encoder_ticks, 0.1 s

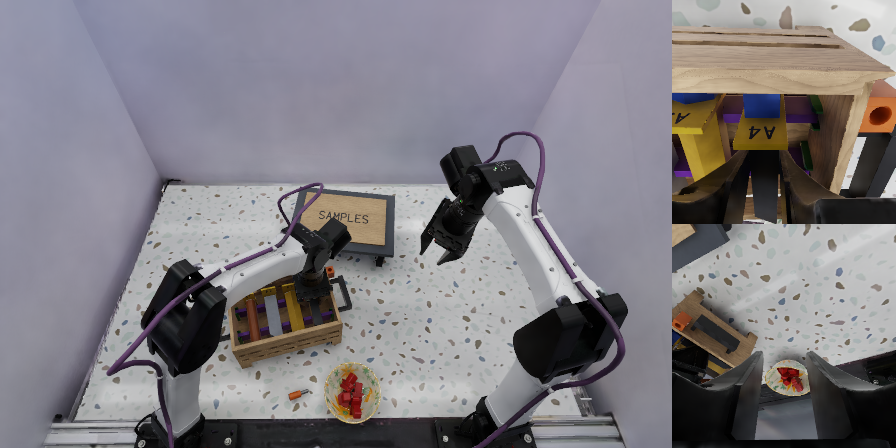R joints 13 99 105 -83 0 46, 319 -206 230, 22 6 -97, -53 -83 -17, 36. L joints -42 111 87 -57 -12 -55, 287 56 80, 24 6 -97, 25 -97 0, 20. Camera -110 21 871, 62 -2 -78, -2 -100 2
2193,3173,3247,1104,2049,2570,36,1566,3316,3040,1395,1913,1418,20

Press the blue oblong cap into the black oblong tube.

2193,3173,3247,1104,2049,2570,36,1568,3334,3037,1411,1913,1419,0
